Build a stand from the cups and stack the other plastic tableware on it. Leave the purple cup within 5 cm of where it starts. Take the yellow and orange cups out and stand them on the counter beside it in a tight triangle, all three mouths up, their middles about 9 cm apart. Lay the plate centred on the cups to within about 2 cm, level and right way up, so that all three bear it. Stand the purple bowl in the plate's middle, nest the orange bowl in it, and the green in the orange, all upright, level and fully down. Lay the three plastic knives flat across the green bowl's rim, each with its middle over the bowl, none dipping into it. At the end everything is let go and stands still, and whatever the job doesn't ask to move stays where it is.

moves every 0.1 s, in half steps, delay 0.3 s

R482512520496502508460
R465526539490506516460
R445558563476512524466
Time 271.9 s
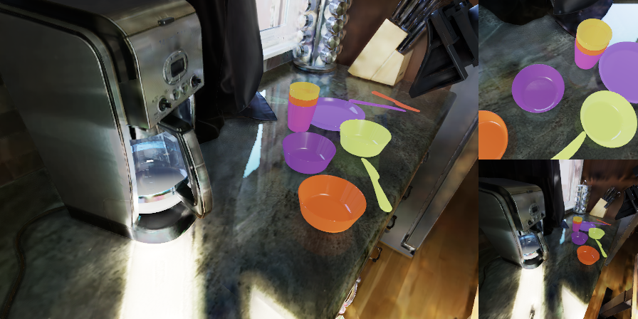C537 R576543368447569548566499575074

R433598579460516527488
R435630581452516519507
R445636571452514513500
R463616547462510505500
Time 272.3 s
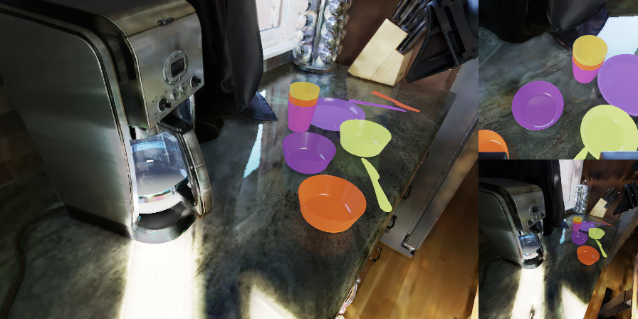C537 R573542374442564551569506572023

R476600530470506498500
R486576512476502498500
R494562502480500496500
R498550496484500496500
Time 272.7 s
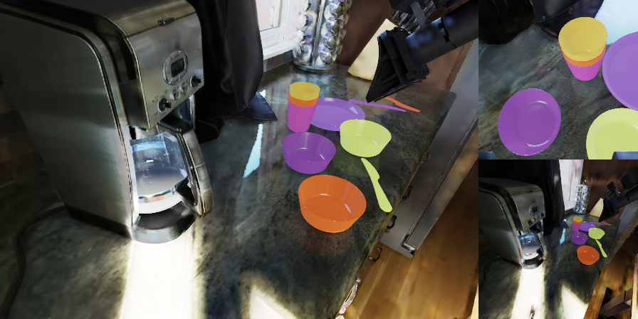C537 R566558386443569544574521564026

R500546494486500496500
R500546494486500496500
R500546494484500496500
R502544494486502496500
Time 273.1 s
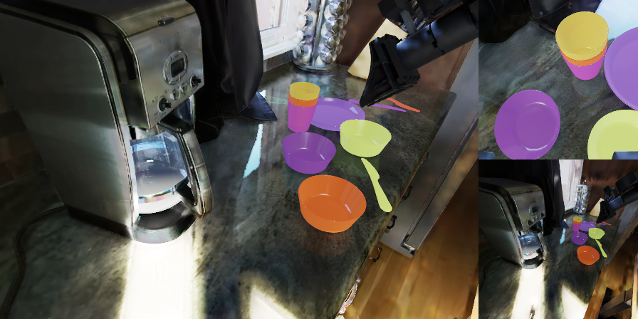C537 R565560387443570542574523563026

R502534496490502496500
R502518496494500498500
hold
R500496500
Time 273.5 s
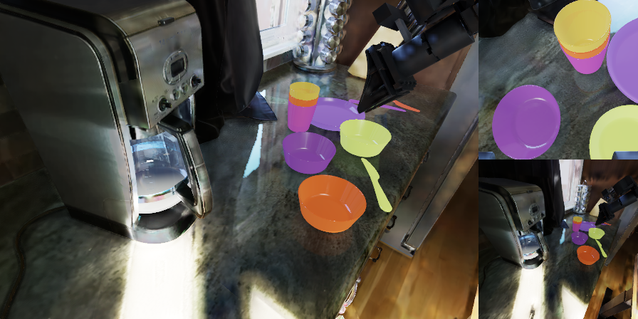C537 R565565387444573539575525561026

R500496502
R500496502
R500496502
R500496502
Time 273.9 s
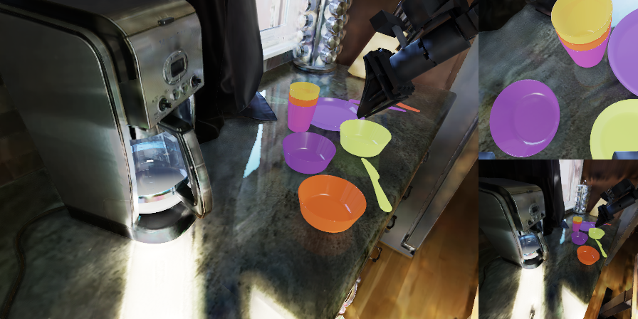C537 R565567386444574537575526561026

R500496502
R500496502
hold
R500496502
R482506516504500502500
R465518531508500506500
R443542547508500506500
R427558557510500506500
R431568551508502504500
R435566541506502504500
R448550527506502502500
R462544519504502500500
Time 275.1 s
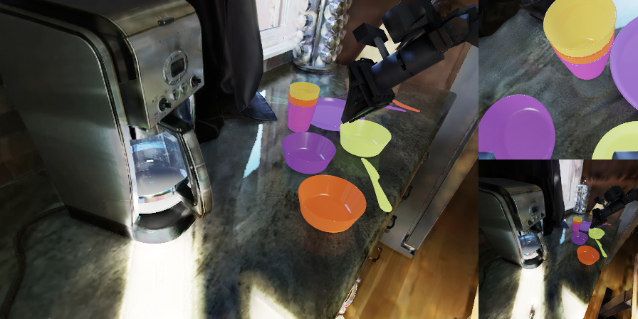C537 R559575393444573538575526561026

R476536510
R486530504502502496500
R490518500
R494516498
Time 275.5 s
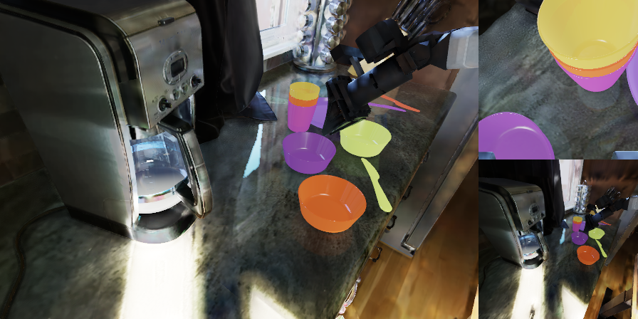C537 R553585397443573536574527561026

R494514496
R494512496
R494510496
R494510496
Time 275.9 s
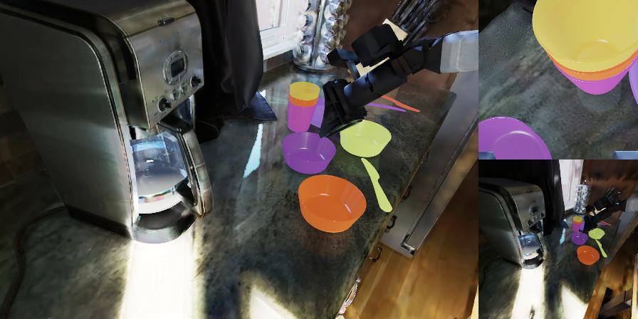C537 R552587398443573536574527561026

R496510496
R500510498
R502508500
R504508500
